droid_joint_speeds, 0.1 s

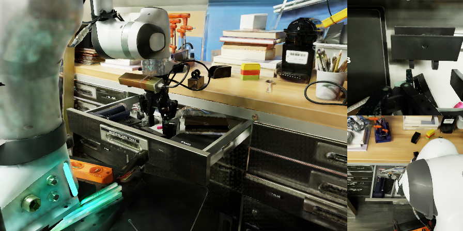R joints -4 15 -2 -152 -1 169 9, 413 -37 251, 1 -1 -100, 23 97 -1, 52. Camera -294 -398 584, 86 37 -35, 40 -92 0

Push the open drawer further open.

[0.30, -0.11, 0.04, -0.21, -0.07, 0.11, 0.41, 0.41]
